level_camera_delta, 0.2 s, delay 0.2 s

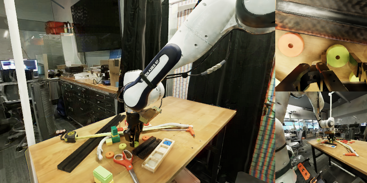R -26 407 599, -1 100 0, -54 0 -84, 35. Camera 423, -1 25 97, 100 3 0

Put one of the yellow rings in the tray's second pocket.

R518448494498500498465
